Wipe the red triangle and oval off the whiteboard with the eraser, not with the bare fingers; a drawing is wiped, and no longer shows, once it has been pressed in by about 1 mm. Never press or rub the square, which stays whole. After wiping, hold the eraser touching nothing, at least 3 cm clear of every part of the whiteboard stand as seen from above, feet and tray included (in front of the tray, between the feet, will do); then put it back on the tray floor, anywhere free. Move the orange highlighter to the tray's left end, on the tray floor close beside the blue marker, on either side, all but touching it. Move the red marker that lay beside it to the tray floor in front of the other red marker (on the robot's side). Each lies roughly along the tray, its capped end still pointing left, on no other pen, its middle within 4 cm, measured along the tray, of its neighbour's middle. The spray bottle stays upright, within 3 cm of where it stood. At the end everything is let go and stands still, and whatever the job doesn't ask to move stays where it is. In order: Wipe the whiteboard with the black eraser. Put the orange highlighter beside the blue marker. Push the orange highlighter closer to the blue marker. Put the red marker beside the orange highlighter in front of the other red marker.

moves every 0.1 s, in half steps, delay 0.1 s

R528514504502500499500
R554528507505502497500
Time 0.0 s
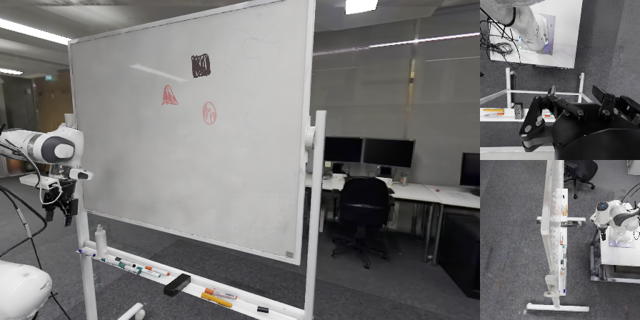C510 R339596446486597482406493534087e344526338

R603552515510502494500
R641572518514504492500
R665584518515504491500
R672588518515502491500
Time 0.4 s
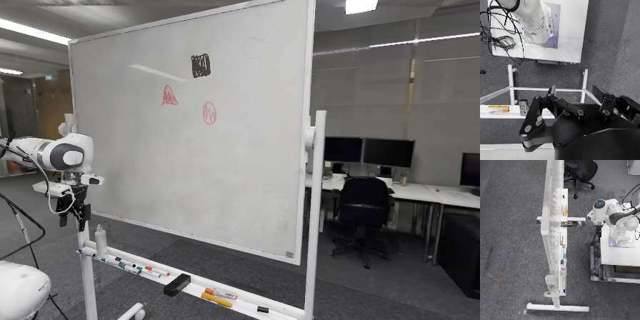C510 R353603449489598486407495536087e344526339

R670588519515502491500
R668588520514502489500
R669590522514502489500
R669590522513502490500
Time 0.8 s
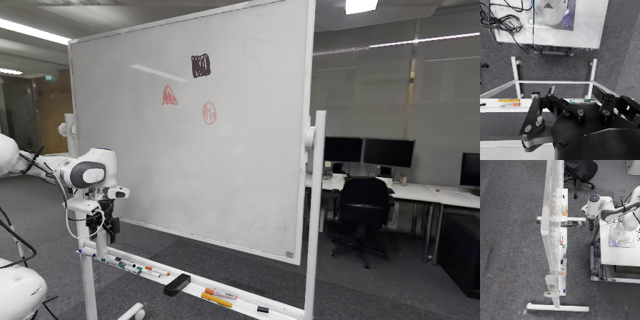C510 R378616451494600495408496538087e344524344

R671590523513502490500
R673590524513502490500
R671594528513500490500
R670598531511500491500
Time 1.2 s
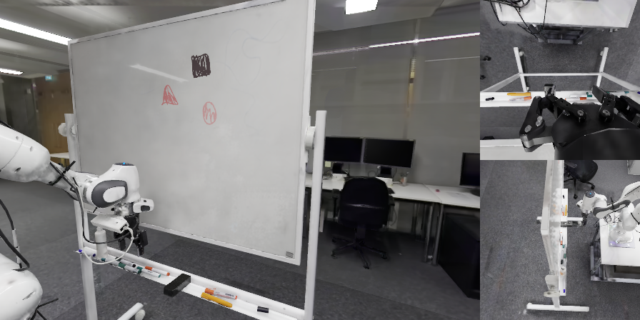C510 R403628455499600503408498540087e348519355

R658610541509500492500
R649618553507500491500
R614608562501500495500
R586598565
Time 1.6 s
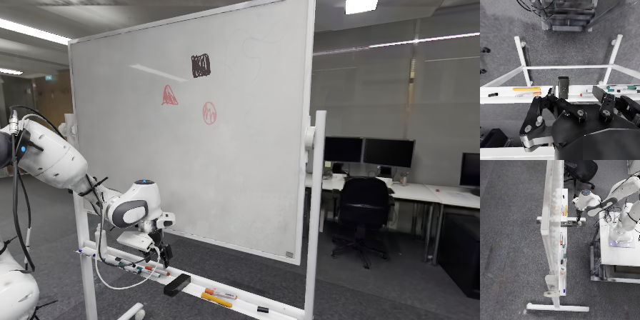C510 R424643459504599510409499541087e360517373

R553564552
R534534538
R520510525
R511496519
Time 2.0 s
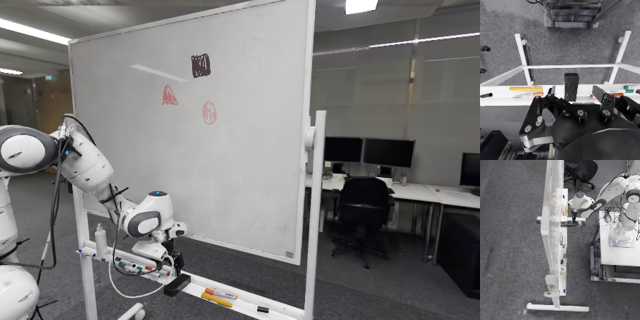C510 R431654464504600507409501542087e369518388

R507492515
R506492513
R503494510
R503498505
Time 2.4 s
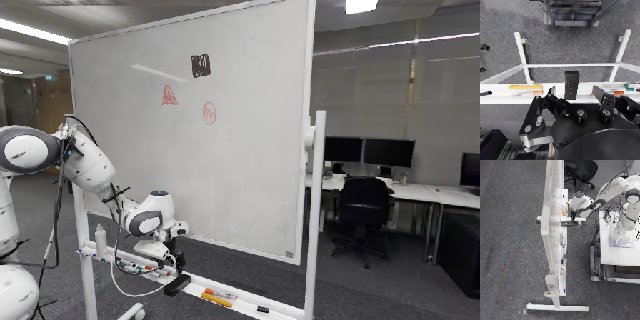C510 R432654465504600508409500541087e370519388

hold
hold
hold
R503524512498500501486
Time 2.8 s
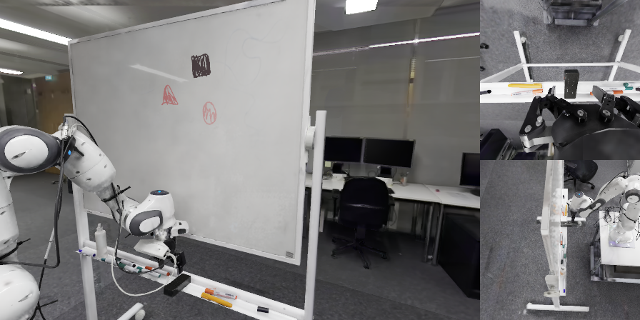C510 R432653466504600509409500541087e370519389

R501544525497500502486
R501568532497500502488
R504586537494502501500
R505592532
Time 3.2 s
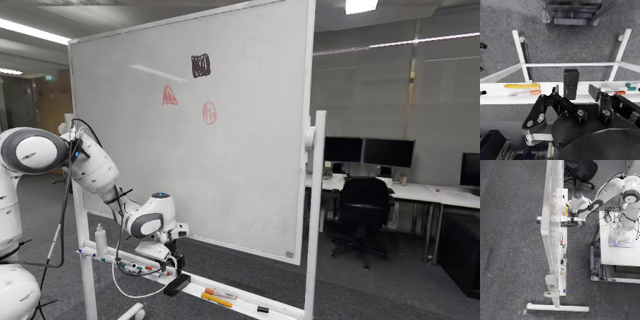C510 R432658468504600508409500541073e372520393

R506590525
R504572519
R502552515
R501536513
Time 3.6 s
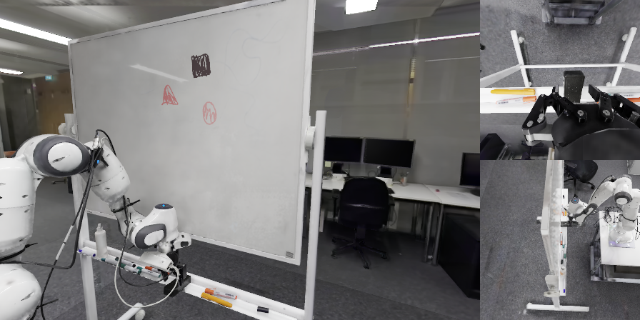C510 R433670471504600506409501542073e378525404

R498528513
R497518511
R495510508
R497504507
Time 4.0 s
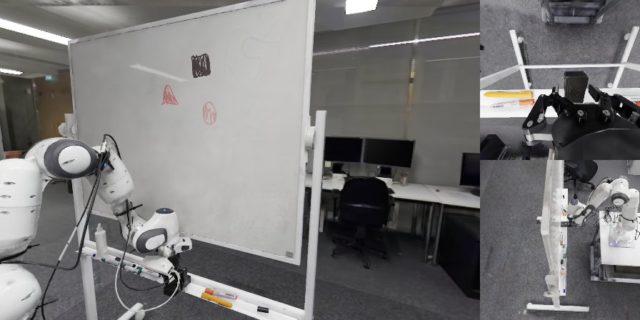C510 R433675472504600506409501542073e380527408

R496502505
R496500505501500502460
R496500505501500502460
R498500504501500502460
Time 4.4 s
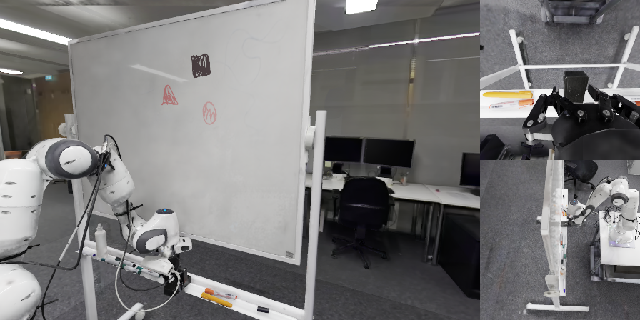C510 R433675472504600506409501542066e380527408

R498500501501500502460
R502502499500500500460
R502502499500500500460
R500502500500500500460
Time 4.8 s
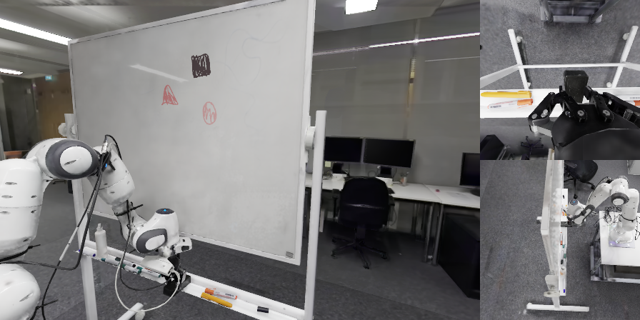C510 R433675472503600507409500542044e380527408

R500500500500500500460
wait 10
R498478497
R497458495
R496434489
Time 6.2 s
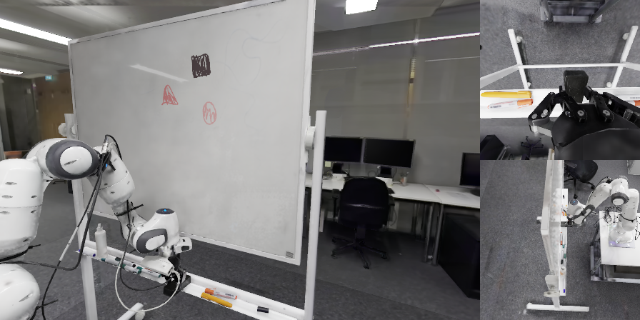C510 R433675473503600507409500542044e380527407

R492412484
R488374468503498498490
R482344455507500496490
R469320444510500494490
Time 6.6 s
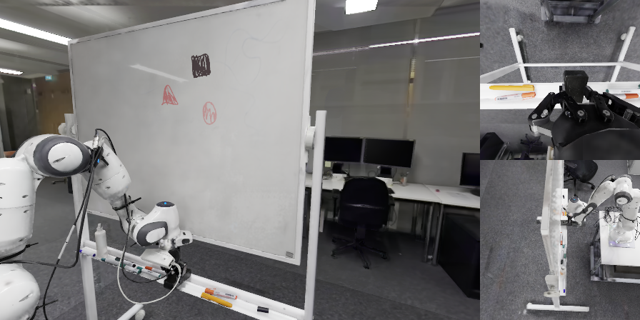C510 R433665473503600508409500541044e376523400

R457308437515502493490
R445304444518502491490
R441306452522504489490
R438310463523504488490
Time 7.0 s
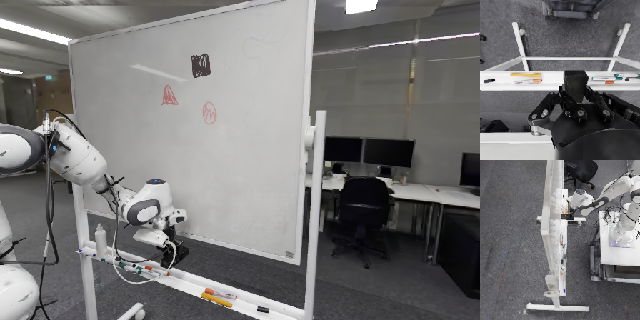C510 R431638471507598517408500539044e364517379

R436316471526504489490
R435322478526504489490
R436326483526504489490
R436328487528504488490
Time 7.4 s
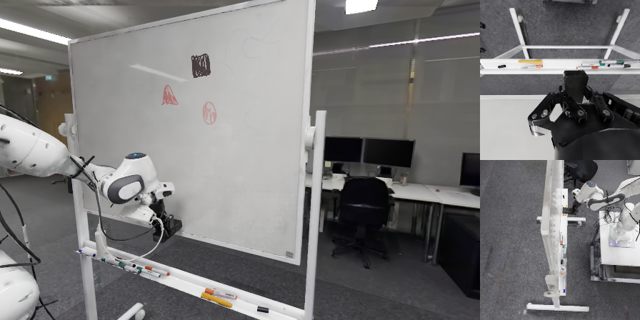C510 R425610470514594531408500540044e350519357

R437330492528502488490
R438328493531502489490
R440326497533502489490
R440326497535504488490
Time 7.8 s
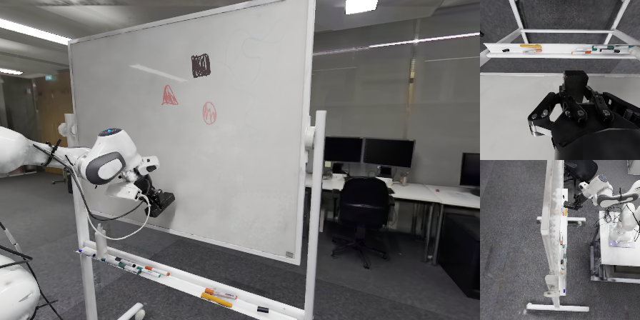C510 R419583472522586546408502539044e340525342

R439328499538504489490
R439330499540502490490
R440330501544502488490
R444328504547502486490
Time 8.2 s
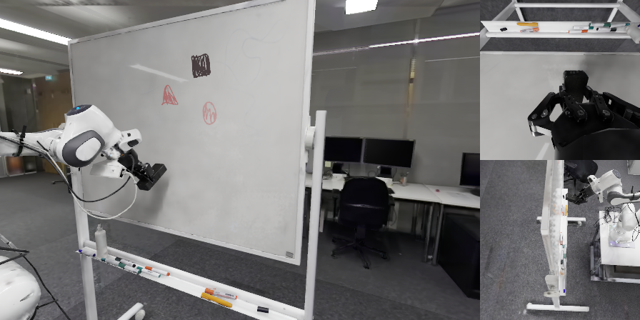C510 R411556473529573561408503540044e334532332

R445330505551502483490
R445330505553500484490
R446330504555500483490
R446330504557498482490
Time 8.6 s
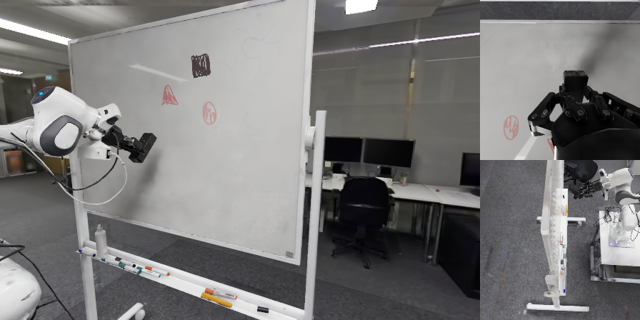C510 R404529474537551578409503541044e330538326

R446330504557498482490
R448334503555498483490
R449338505553498484490
R460368503545498489490
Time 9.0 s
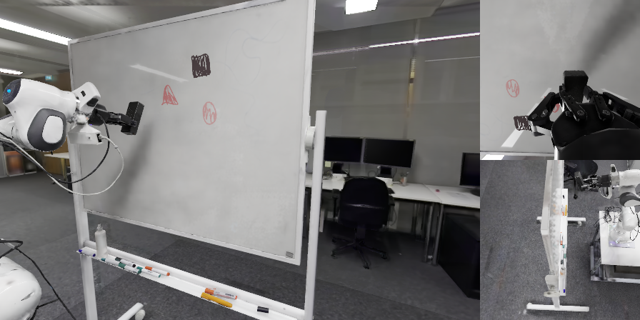C510 R397502475541521589409504541044e329540325

R473396505535500493490
R488438507521500499490
R500466507511502503490
R504484507506500506490
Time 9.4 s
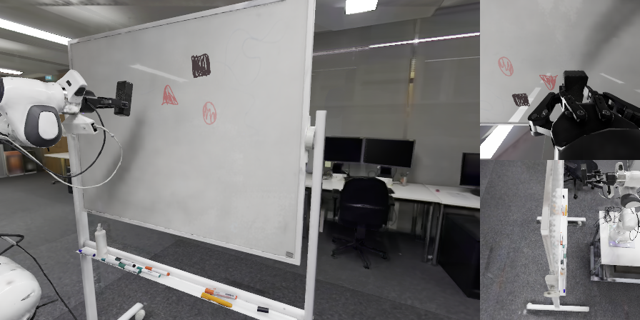C510 R392488475541503591409503541044e328540325

R506490506505500504490
R505492504503500505490
R504494502503500505490
R504494502
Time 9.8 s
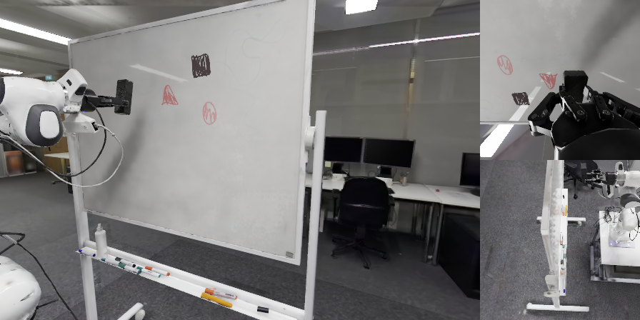C510 R392486475541502591409502541044e328539326

R503496501
hold
hold
hold
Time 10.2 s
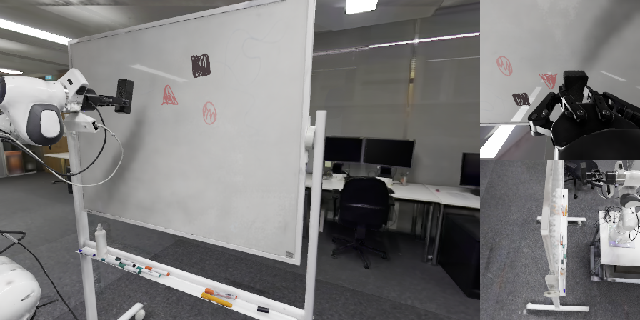C510 R392486476541502591409500541044e328539327

hold
R536500521
R571498544
R614496574
R640494598
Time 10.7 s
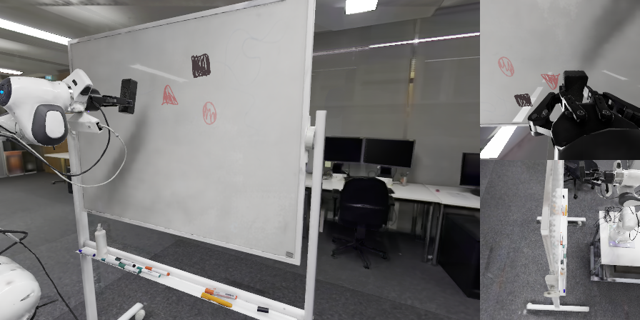C510 R397486477542502591409499542044e331536329

R627492606
R602492607497494495490
R562490591499494494490
R533488571498496492490
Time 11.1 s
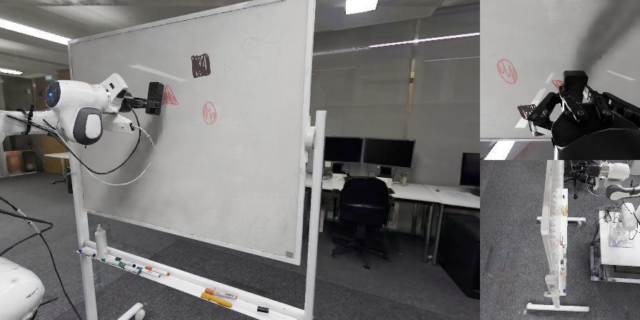C510 R417487490543502590410497543044e343525341

R515486552498496492490
R507486538498496492490
R505488532499496494490
R506492534499496494490
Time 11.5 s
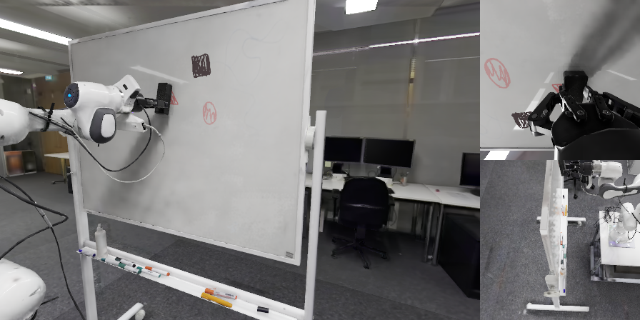C510 R422486497543502590410497543044e348521348

R509496539497496495490
R511498542496496493490
R521498534496496493490
R530498522496496493490
